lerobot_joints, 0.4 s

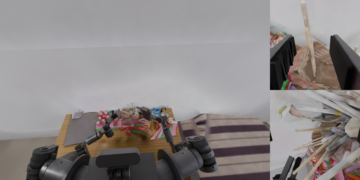R joints 112 -77 -91 -88 41 53 54, 575 -141 152, 65 66 -37, -25 -27 -93, 90. L joints 59 87 -37 -88 21 71 -101, 577 102 157, 82 -29 -50, 14 -74 66, 35. Camera -100 -58 1285, 66 -4 -75, -7 -100 0
{"right_j1.pos": 112.3, "right_j2.pos": -77.3, "right_j3.pos": -90.9, "right_j4.pos": -87.9, "right_j5.pos": 41.5, "right_j6.pos": 53.2, "right_j7.pos": 53.8, "right_grip.pos": 94, "left_j1.pos": 58.6, "left_j2.pos": 86.5, "left_j3.pos": -36.6, "left_j4.pos": -87.6, "left_j5.pos": 21.2, "left_j6.pos": 70.7, "left_j7.pos": -101.2, "left_grip.pos": 36}

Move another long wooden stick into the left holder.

{"right_j1.pos": 112.3, "right_j2.pos": -77.3, "right_j3.pos": -90.9, "right_j4.pos": -87.9, "right_j5.pos": 41.5, "right_j6.pos": 53.2, "right_j7.pos": 53.8, "right_grip.pos": 94, "left_j1.pos": 47.9, "left_j2.pos": 94.3, "left_j3.pos": -39.5, "left_j4.pos": -78.7, "left_j5.pos": 4.1, "left_j6.pos": 77.1, "left_j7.pos": -94.2, "left_grip.pos": 22}
